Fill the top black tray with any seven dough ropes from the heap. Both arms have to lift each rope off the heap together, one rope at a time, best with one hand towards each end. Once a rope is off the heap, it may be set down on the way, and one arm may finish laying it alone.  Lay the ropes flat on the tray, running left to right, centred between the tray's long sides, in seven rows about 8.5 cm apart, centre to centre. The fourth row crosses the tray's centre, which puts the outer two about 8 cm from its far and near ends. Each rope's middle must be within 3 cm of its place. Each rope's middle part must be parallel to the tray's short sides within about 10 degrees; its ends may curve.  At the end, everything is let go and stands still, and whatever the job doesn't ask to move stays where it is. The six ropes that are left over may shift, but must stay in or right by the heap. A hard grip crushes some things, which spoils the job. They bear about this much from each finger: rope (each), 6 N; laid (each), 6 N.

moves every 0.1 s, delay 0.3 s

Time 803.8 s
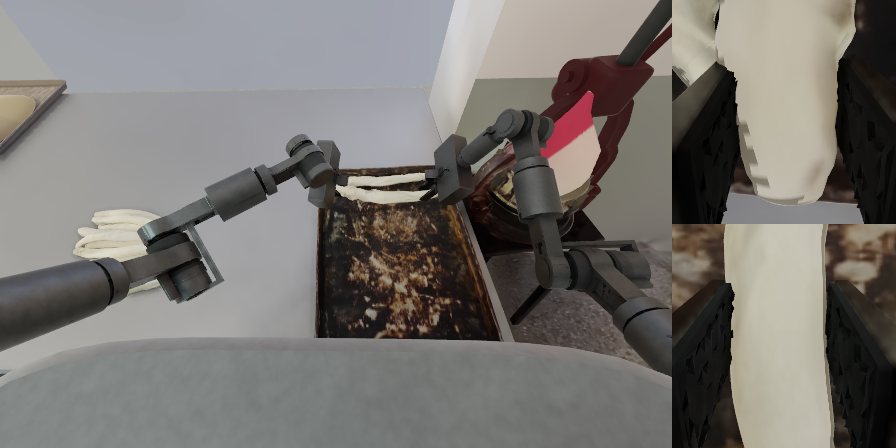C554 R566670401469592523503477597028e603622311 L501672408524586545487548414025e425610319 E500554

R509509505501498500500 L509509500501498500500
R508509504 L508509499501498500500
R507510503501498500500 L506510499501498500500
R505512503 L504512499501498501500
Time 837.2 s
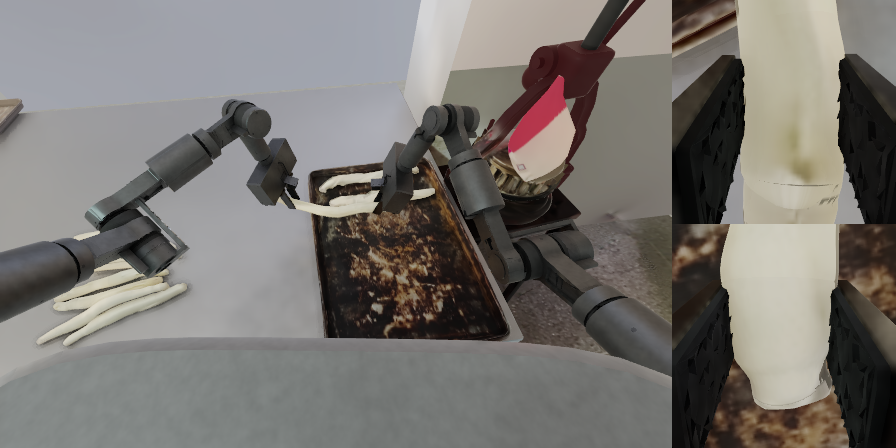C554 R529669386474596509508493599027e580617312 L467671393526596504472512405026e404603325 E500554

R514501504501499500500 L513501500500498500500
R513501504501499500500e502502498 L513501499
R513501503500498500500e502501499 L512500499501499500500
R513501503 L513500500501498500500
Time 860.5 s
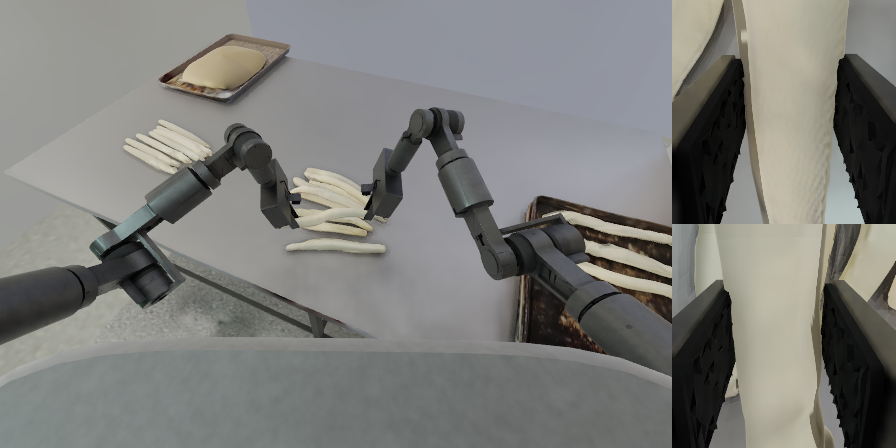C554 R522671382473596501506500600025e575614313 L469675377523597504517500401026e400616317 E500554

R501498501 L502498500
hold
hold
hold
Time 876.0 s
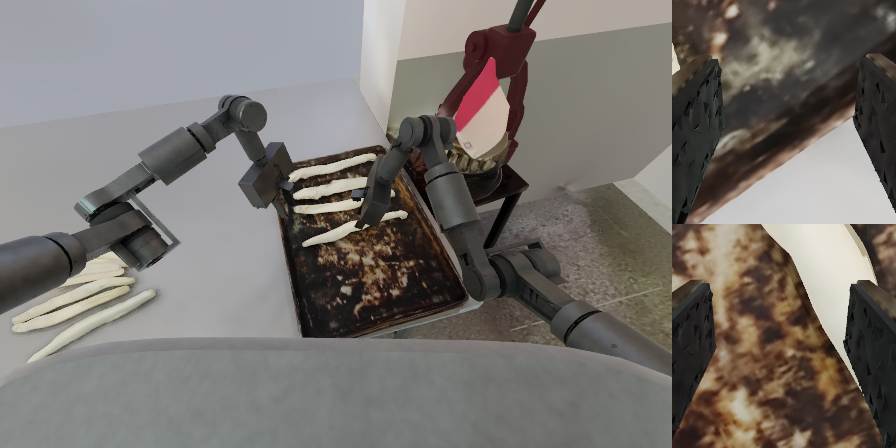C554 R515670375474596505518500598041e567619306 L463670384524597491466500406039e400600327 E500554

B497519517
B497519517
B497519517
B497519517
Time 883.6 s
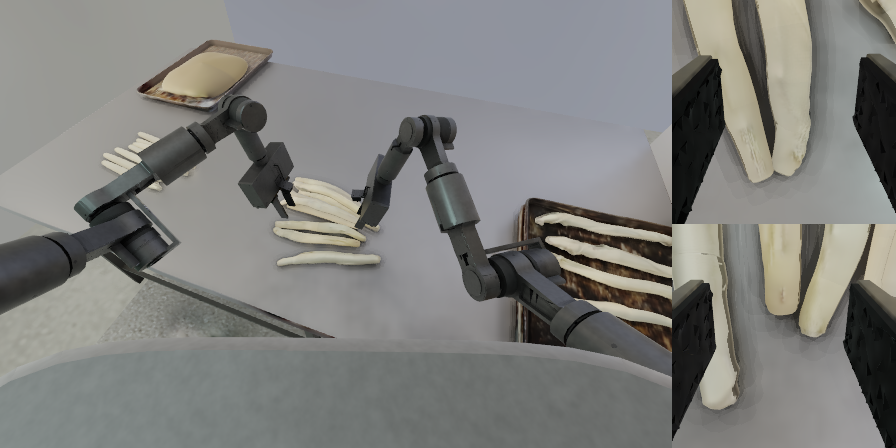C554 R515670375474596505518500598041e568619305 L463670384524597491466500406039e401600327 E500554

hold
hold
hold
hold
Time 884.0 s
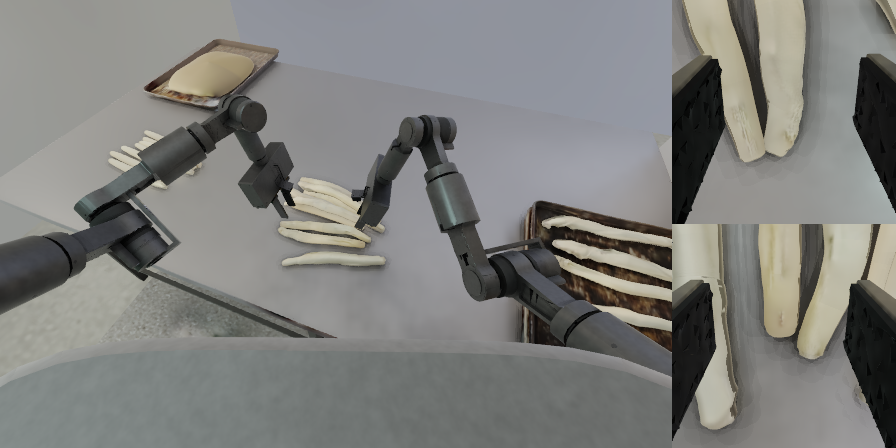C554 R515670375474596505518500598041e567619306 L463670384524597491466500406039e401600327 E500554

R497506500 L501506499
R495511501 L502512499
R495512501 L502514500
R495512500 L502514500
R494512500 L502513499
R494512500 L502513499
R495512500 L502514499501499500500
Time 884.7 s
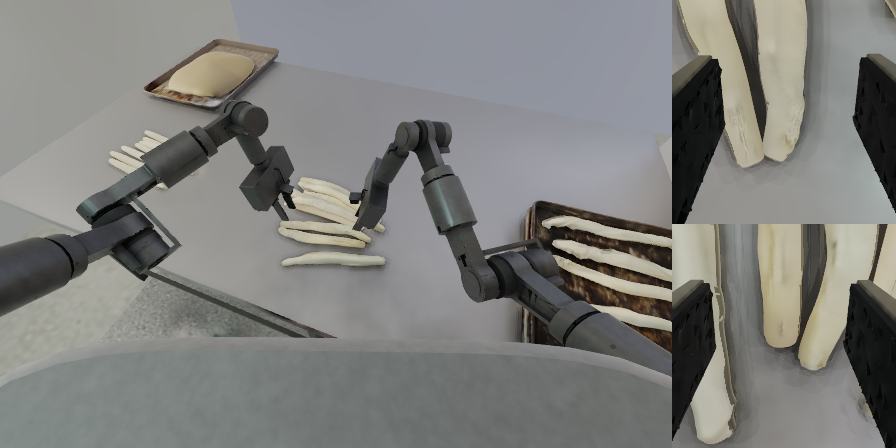C554 R513674376474596505518500598041e566620305 L463674384524597491467500406039e401601326 E500554

R495513500e503501502 L503513499
R495513501e504500502 L503513499
R496512501 L501514500
R496512501 L502513499
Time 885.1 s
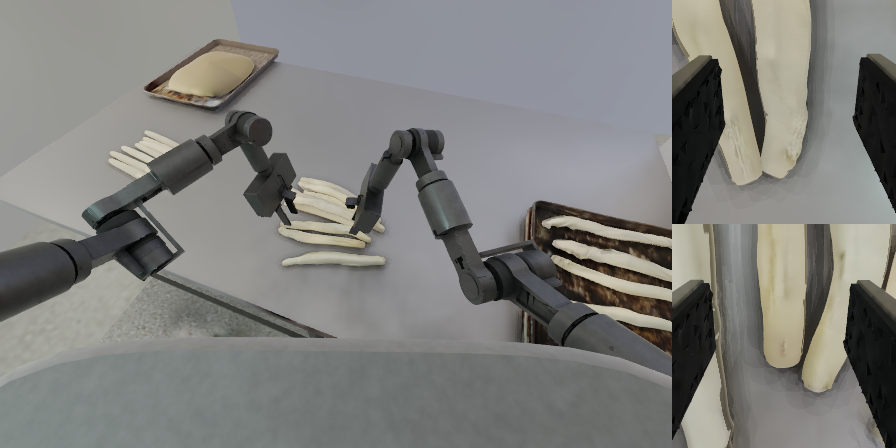C554 R510680375474596505518500598041e566620305 L464680383524597492467501406039e402604325 E500554

R496513500 L503513499
R496513500 L504513499500499500500
R496513501 L504513499
R497512501 L503513499
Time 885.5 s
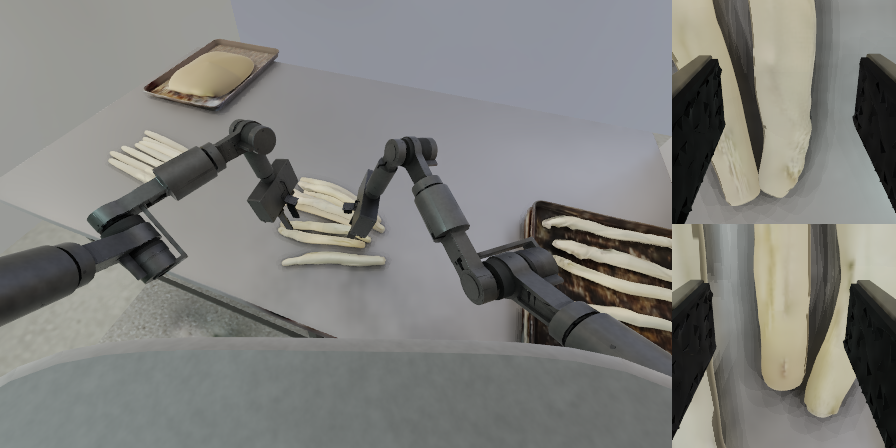C554 R509685376474597505518500598041e566620305 L465685383524597492467501405039e404605324 E500554

R497512500 L503513499
R496513500 L503513498
R496513500 L504513498
R496513500 L504513499
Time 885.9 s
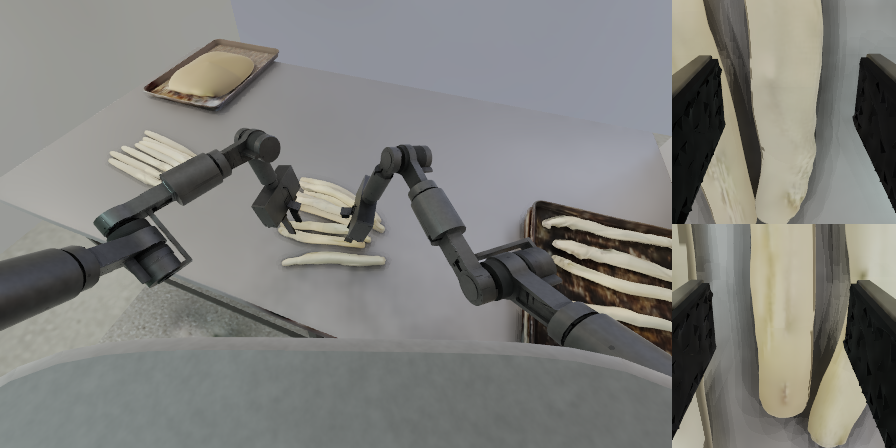C554 R508690376474597505518500598041e565620304 L466690383524597493468501405039e406607323 E500554

R497513501 L504513499
R497512501 L504513499
R497512500 L503513499
R497511500 L503511499
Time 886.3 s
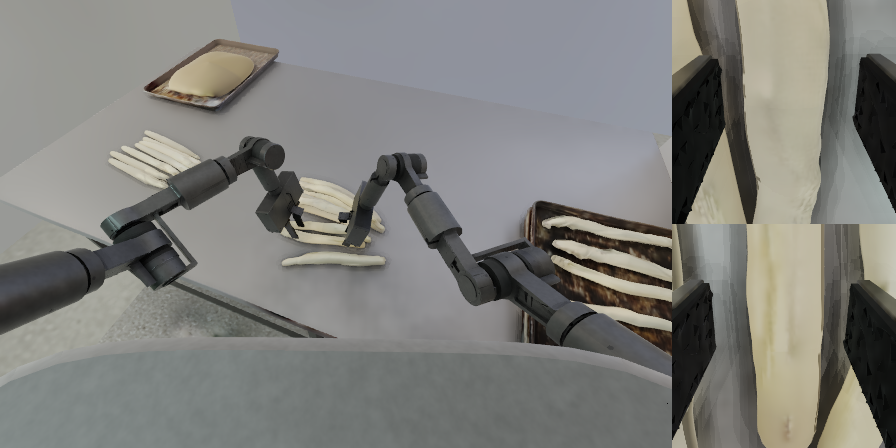C554 R506696376474597505518500598041e564620304 L468696382524597493468501405039e409608322 E500554

R497509501 L502509499
R498506501 L502506499
R498504500 L502505499
R499502500500499499480 L501503500500500499486
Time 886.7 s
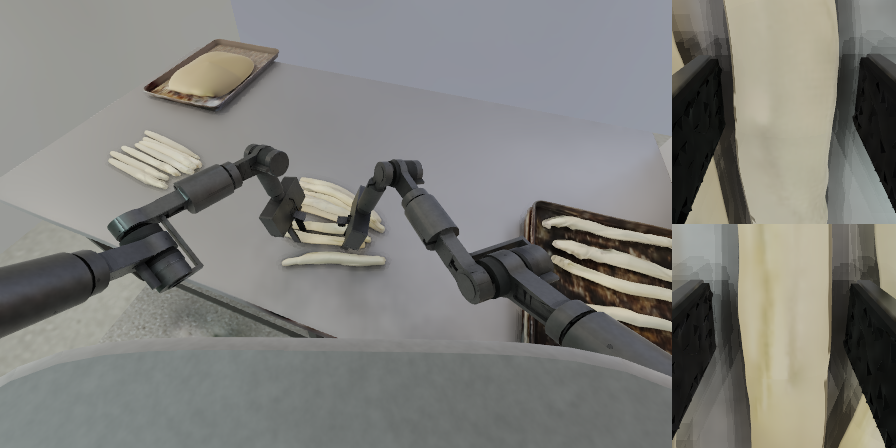C554 R505701377474597505518500598041e563619305 L469701382524597493468501405039e411608322 E500554

R500501500500499499480 L500500500500500500486
R500500500501500500492e504502501 L500500500500500500494
Re504503500
hold
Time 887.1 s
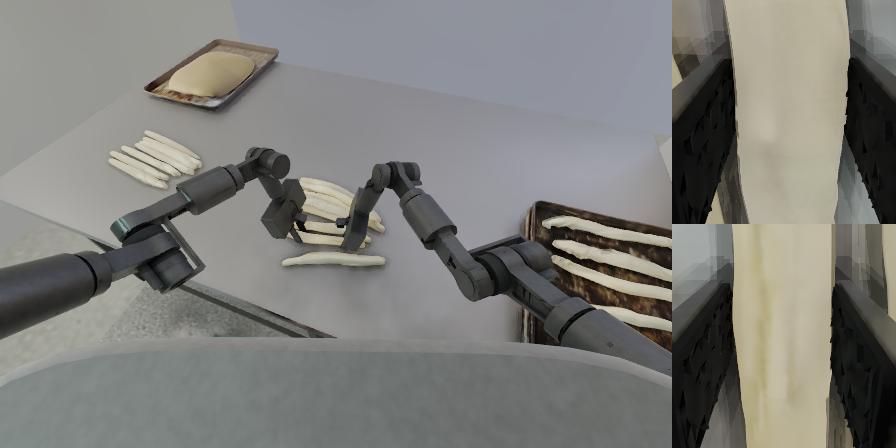C554 R505702377475597505517500598024e563618305 L469702382525597493468501405029e412609322 E500554

hold
R499494500 L500494500
R499489500 L500489500
R499487500 L500487500
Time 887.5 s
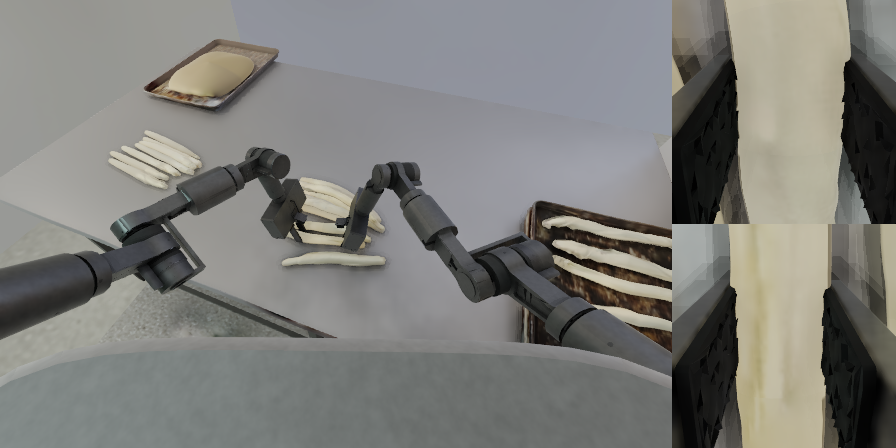C554 R505702377475597505518499598023e564618305 L469702382524597493468501405028e411609322 E500554

R500486500 L501487500
R500487500 L501487500e494494504
R499487501 L501487500e494494504
R500487501 L501486500500499500500
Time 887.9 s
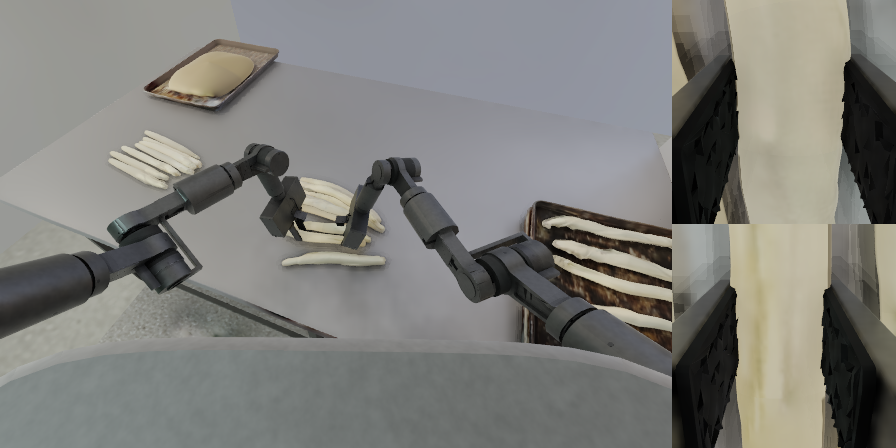C554 R505697376475597505517500599023e564618305 L469698382524597493468501405028e410609322 E500554

R501487500500499500500 L501487499
R502487500500497500500 L502487498500498500500
R502486501500496500500 L503487497500497499500
R504487502500496500500 L504488497500496499500
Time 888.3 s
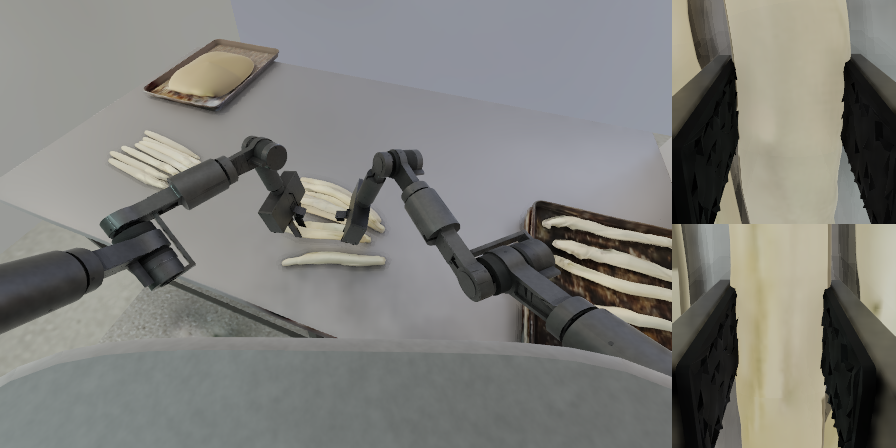C554 R505692376476597504517500599023e564618306 L470692381524597493470501405028e407608323 E500554

R505488502500497500500 L504489497500496500500
R505488501500496500500 L505489496500496500500
R506488501500495500500 L506489496500496499500
R506488501500496500500 L507490496500496499500
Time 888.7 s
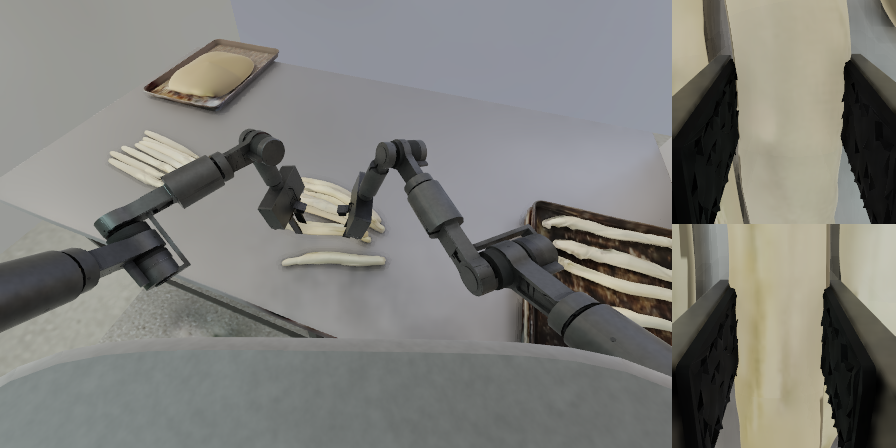C554 R507687377475597503512500599023e565616308 L471686380525597494475501403028e405608323 E500554

R506489501501496499500 L507490495500496500500
R506489501501495499500 L507490495500496500500
R506489501500495500500 L507490496500496499500
R506489501500496500500 L507490496501496499500
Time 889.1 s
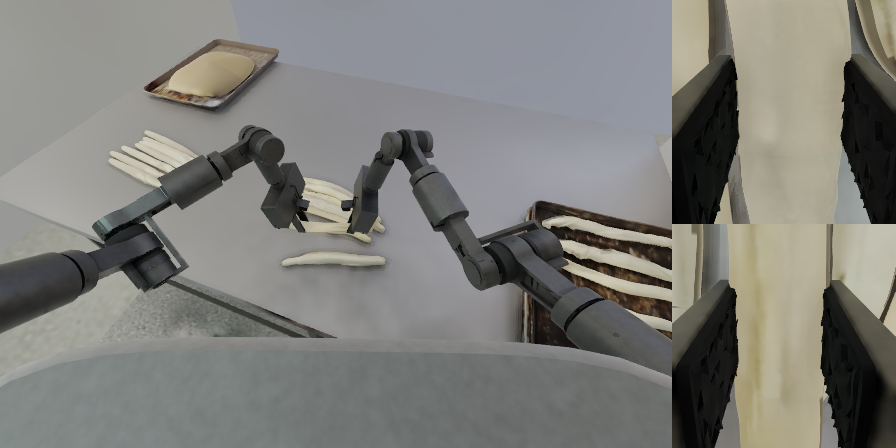C554 R510682378476597501505500600023e567614310 L474681378526597496481501402028e404609322 E500554

R506489500500496500500 L507490496501496500500e503506496
R506489500500496500500 L507490496500496500500e505505497
R506489501500496500500 L509489495500496499500
R507489501501496500500 L508489495500496499500
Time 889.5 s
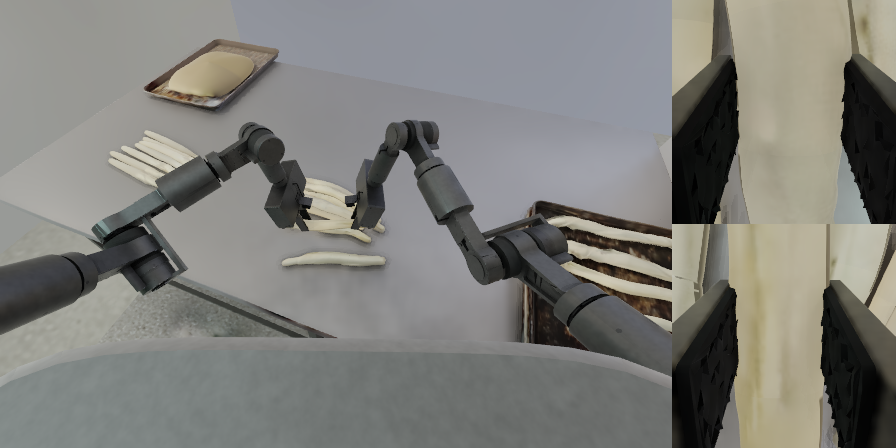C554 R512677378476597500498500600023e568613311 L476677376527596498487501401028e403610321 E500554

R506489500501496500500 L508489496500497500500
R506490499500497499500 L507490497500497500500
R506490500500497499500 L507490497500497500500
R503494500 L504494498
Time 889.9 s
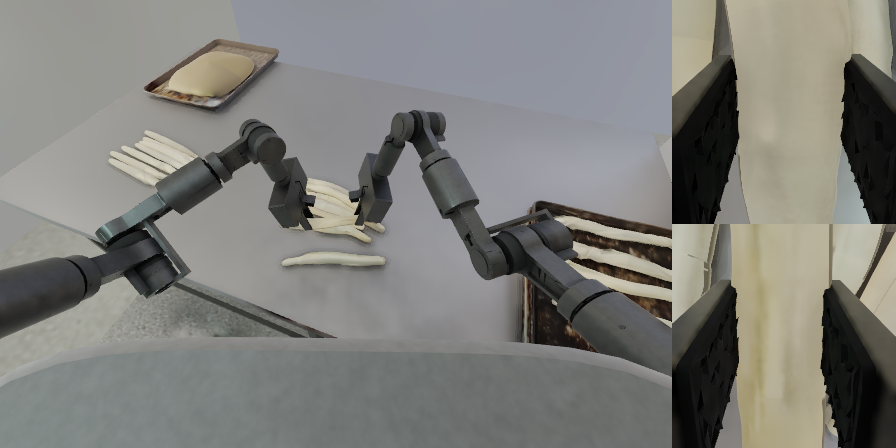C554 R515672378476597499492500600023e569612313 L479673375527596499494501400028e404611321 E500554

R501498500 L502498500
hold
hold
hold
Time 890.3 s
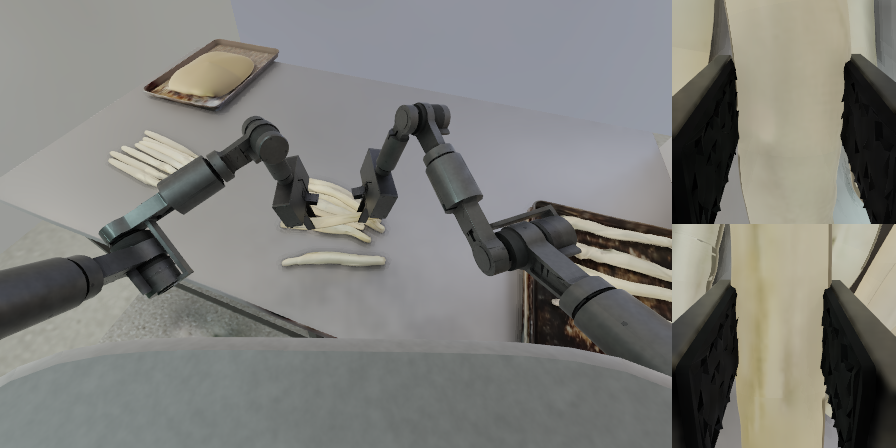C554 R517670378477597498490500599023e570611314 L481671373527596500497501400028e406611321 E500554

B499496495
B497492490
B495487485
B493484483
B492483482
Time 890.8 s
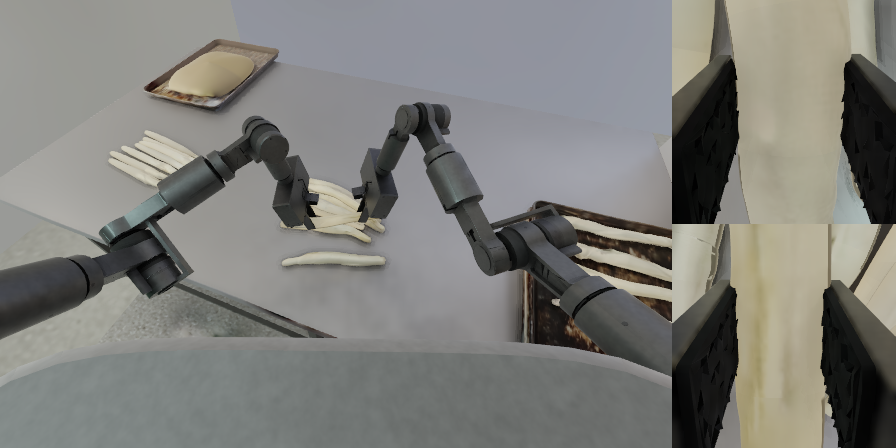C554 R517670378477597498489500599023e571611313 L481671373527596500496501400028e407611321 E500554

B492482481
B492483481
B492483481
B492483481
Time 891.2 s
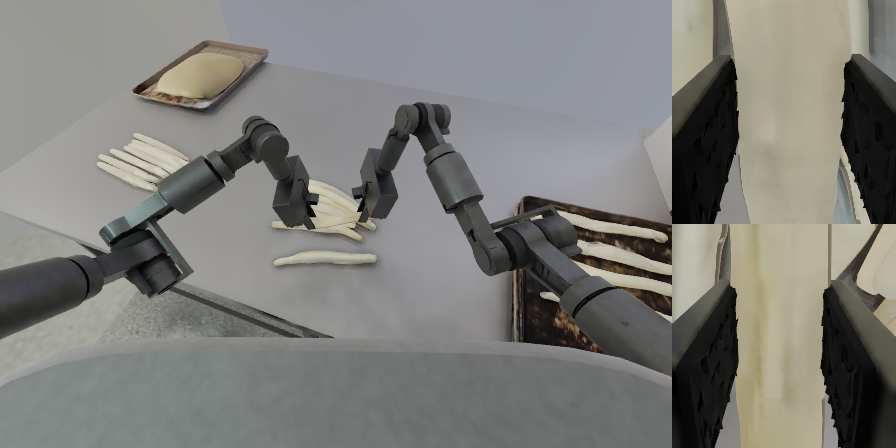C554 R517670378477597498489500599023e571611314 L481671373527596500496501400028e406611321 E500554

B492483481
B492483481
B492483480
B492483480
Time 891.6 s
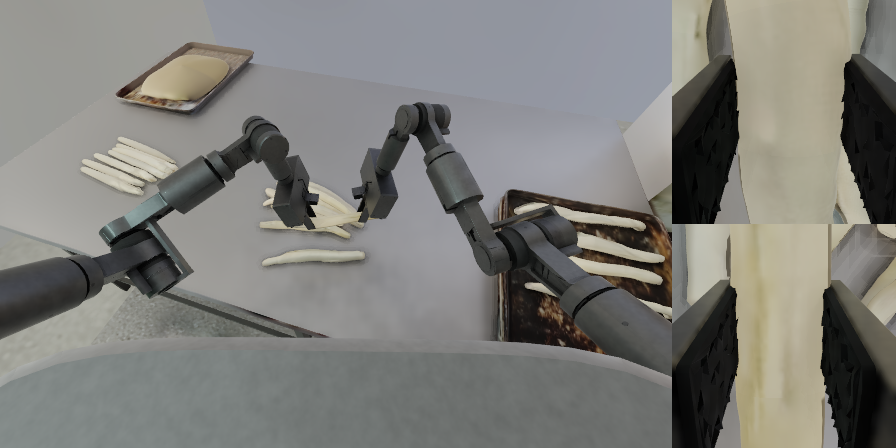C554 R517670378477597498489500599023e571611314 L481671373527596500496501400028e406611321 E500554

B492482480
B493482480
B493482481
B494482481
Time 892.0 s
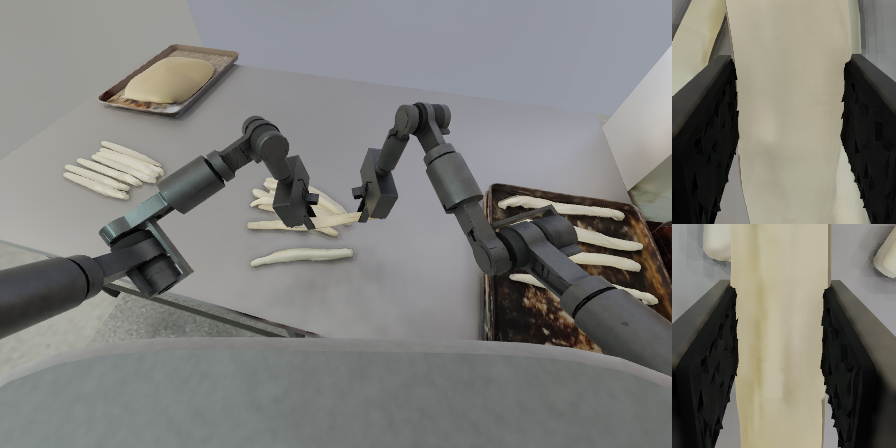C554 R517670378477597498489500599023e571611314 L481671373527596500496501400028e406611321 E500554

B494482481
B494482481
B494482480
B494482480
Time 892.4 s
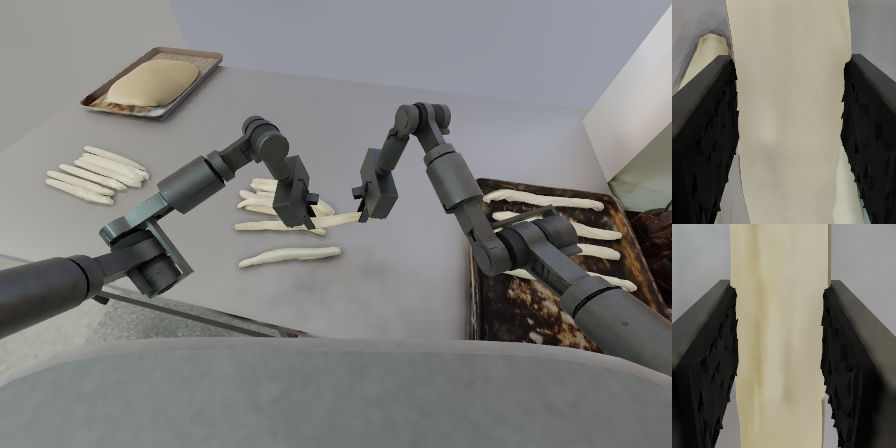C554 R517670378477597498489500599023e571611314 L481671373527596500496501400028e406611321 E500554

B494482480
B494482481
B493482481
B493482481
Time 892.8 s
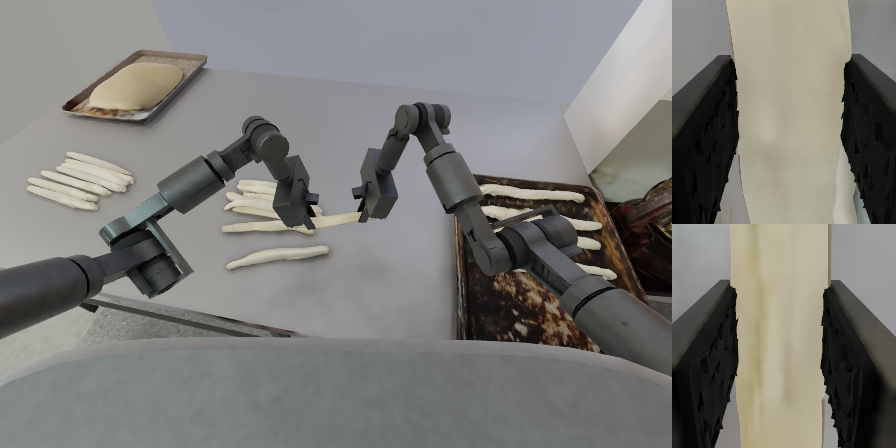C554 R517670378477597498489500599023e570611314 L481671373527596500496501400028e406611321 E500554

B493482481
B494482480
B495482480
B496481480
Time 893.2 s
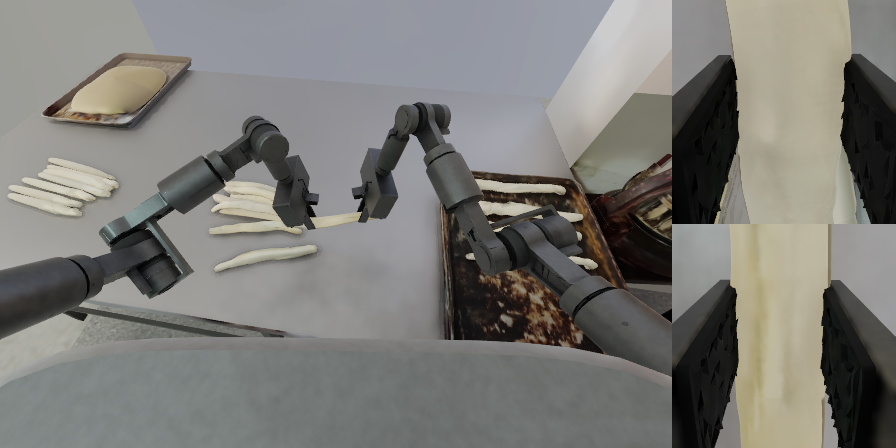C554 R517670378477597498489500599023e571611314 L481671373527596500496501400028e406611321 E500554

B496481480
B496481481
B496481481
B496482481
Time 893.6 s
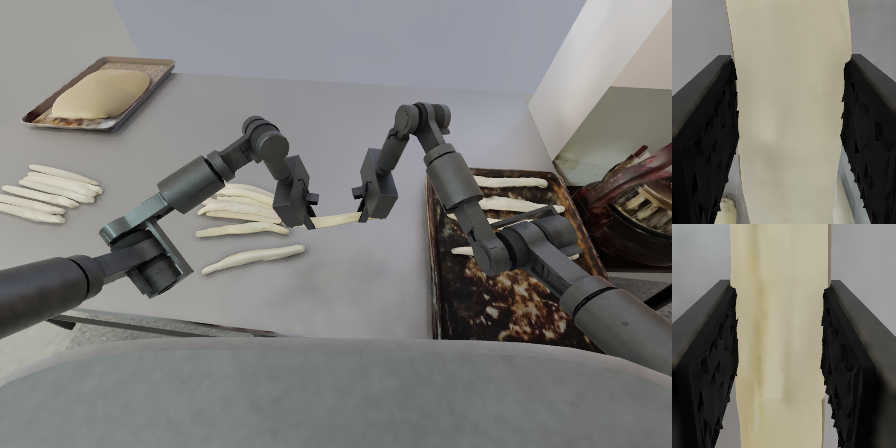C554 R517670378477597498489500599023e570611314 L481671373527596500496501400028e406611321 E500554

B496482481
B496482481
B496481480
B496481480
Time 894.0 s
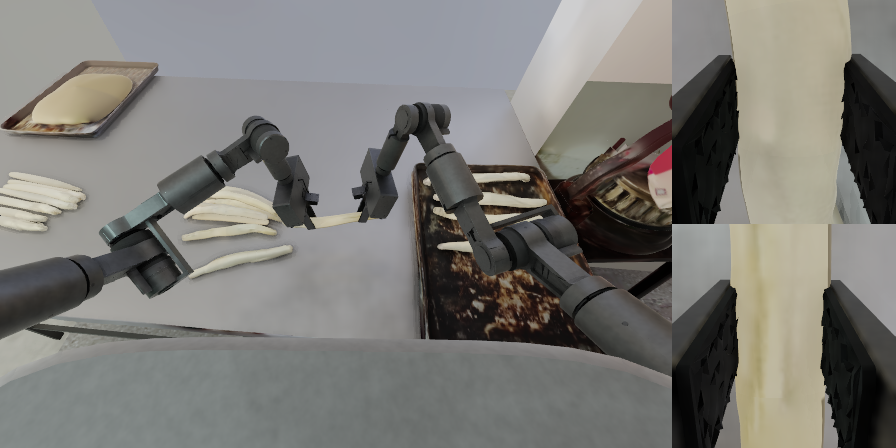C554 R517670378477597498489500599023e571611314 L481671373527596500496501400028e406611321 E500554

B496481481
B496481481
B497481481
B497481481
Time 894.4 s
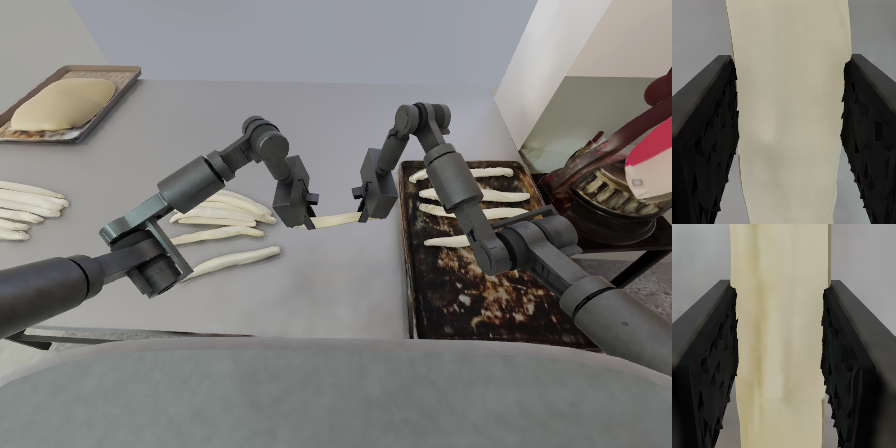C554 R517670378477597498489500599023e570611314 L481671373527596500496501400028e406611321 E500554

B498481480
B498481480
B498481480
B498481480
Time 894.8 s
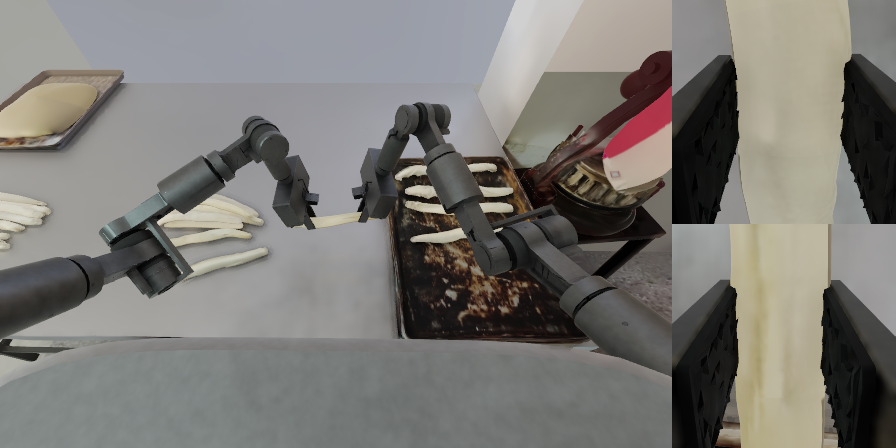C554 R517670378477597498489500599023e571611314 L481671373527596500496501400028e406611321 E500554

B498481481
B498481481
B498481481
B498482481
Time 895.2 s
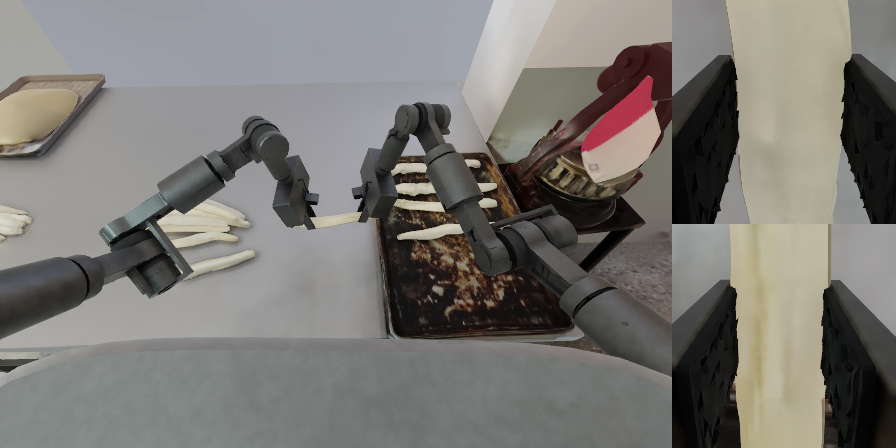C554 R517670378477597498489500599023e570611314 L481671373527596500496501400028e406611321 E500554

B498482480
B498481480
B498481480
B499481481
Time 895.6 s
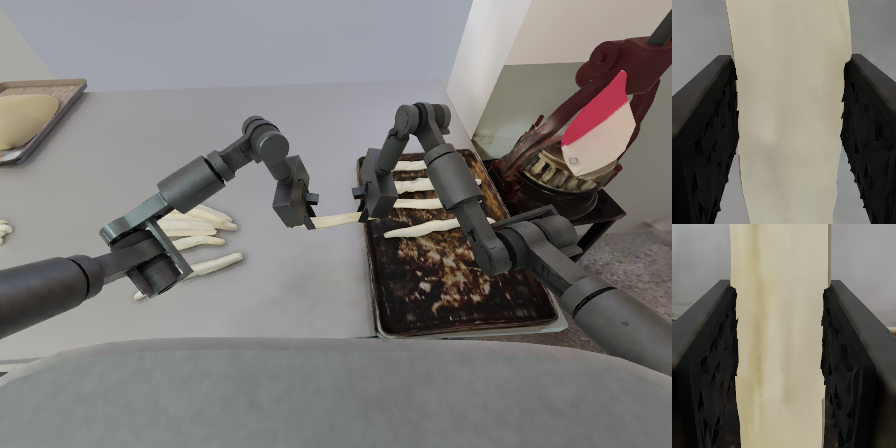C554 R517670378477597498489500599023e571611314 L481671373527596500496501400028e406611321 E500554

B500481481
B500481481
B500481481
B500481481
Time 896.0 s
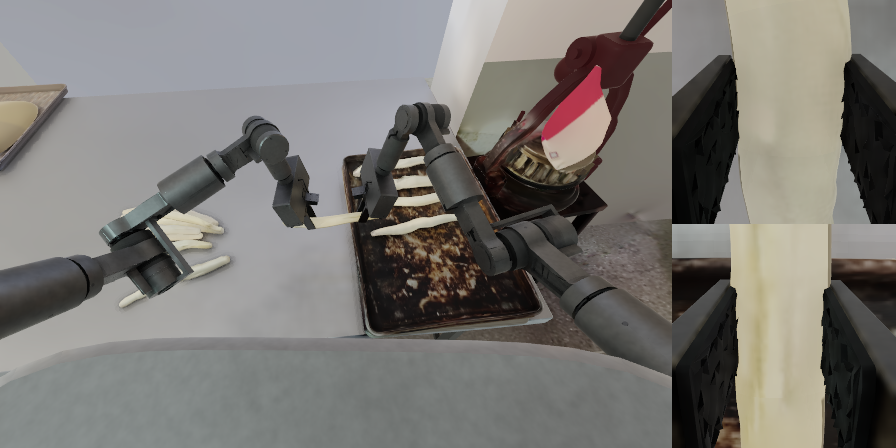C554 R517670378477597498489500599023e571611314 L481671373527596500496501400028e406611321 E500554

B500481480
B501481480
B501481480
B501481480
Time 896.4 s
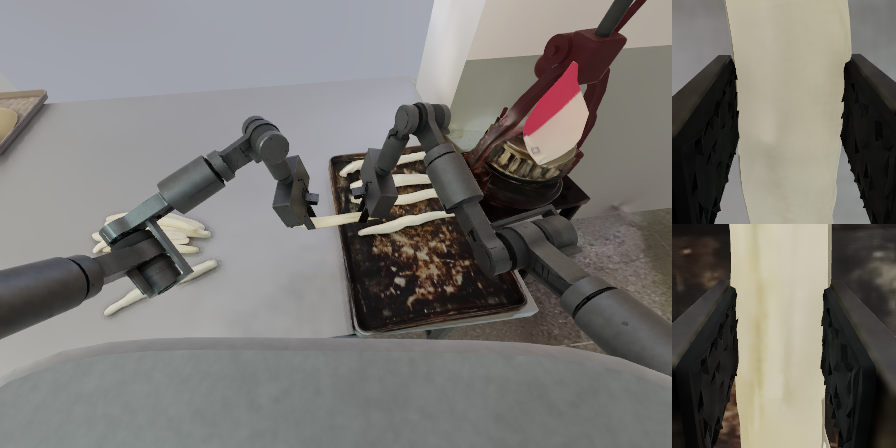C554 R517670378477597498489500599023e571611314 L481671373527596500496501400028e406611321 E500554

B500481481
B500481481
B500481481
B500481481
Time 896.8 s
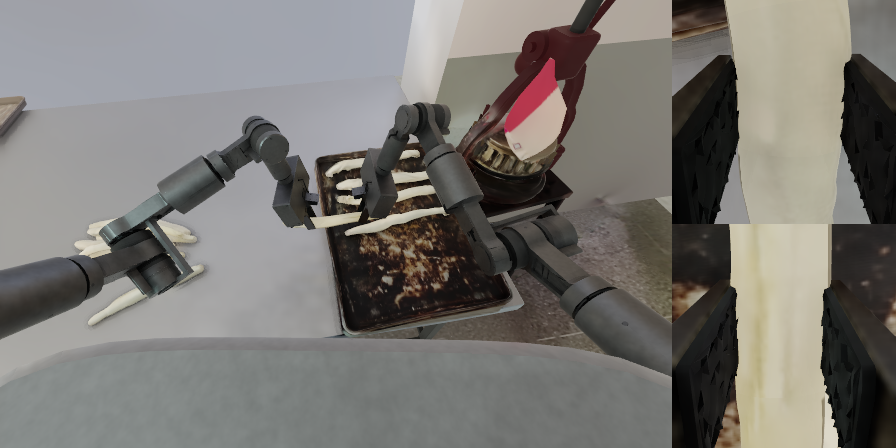C554 R517670378477597498489500599023e570611314 L481671373527596500496501400028e406611321 E500554

B501481481
B502481480
B502481480
B503481480
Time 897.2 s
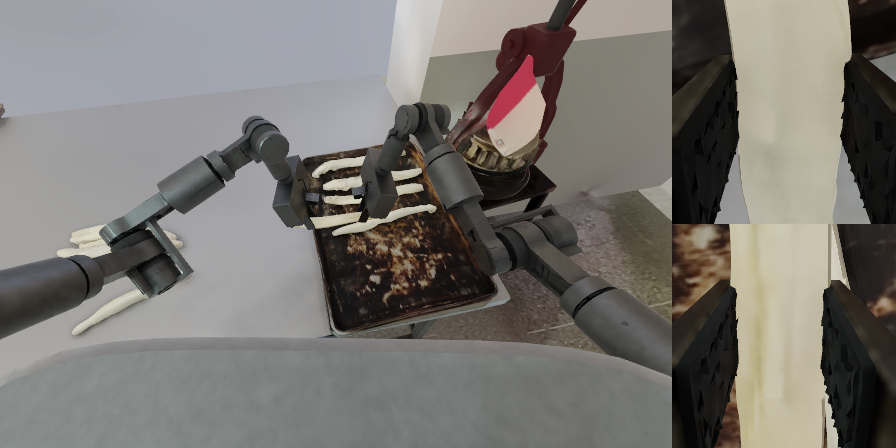C554 R517670378477597498489500599023e571611314 L481671373527596500496501400028e406611321 E500554

B503481481
B503481481
B503481481
B502481481
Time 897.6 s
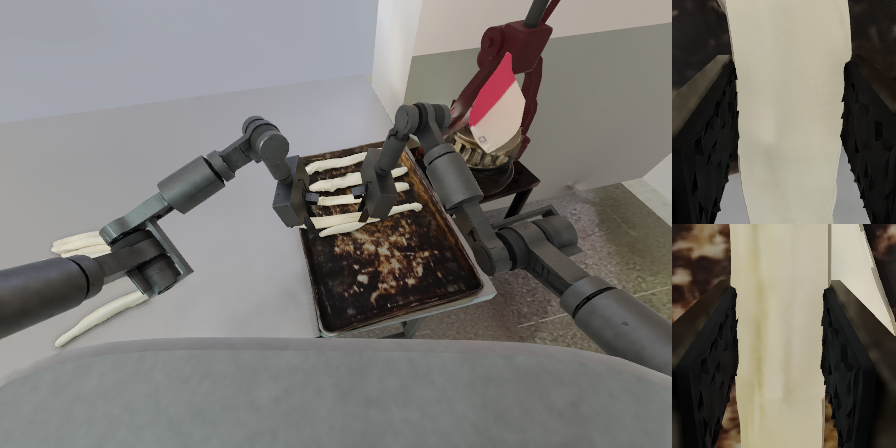C554 R517670378477597498489500599023e570611314 L481671373527596500496501400028e406611321 E500554

B502481480
B502481480
B503481480
B503481481
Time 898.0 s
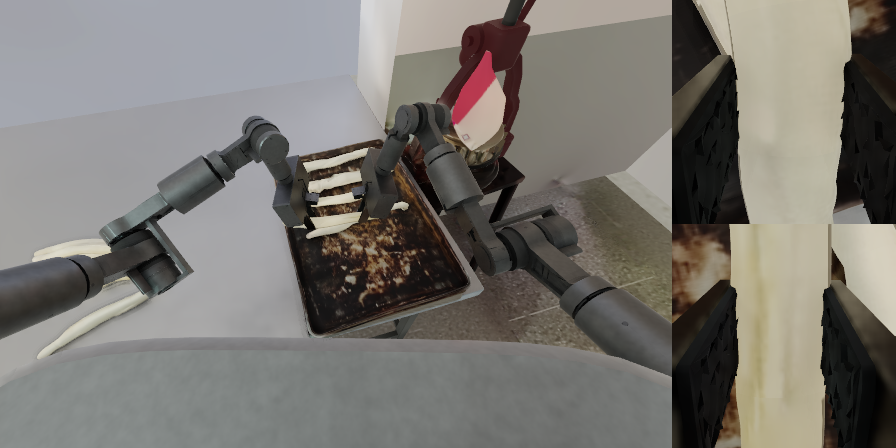C554 R517670378477597498489500599023e571611314 L481671373527596500496501400028e406611321 E500554

B503481481
B502486486
B501491491
B500496495
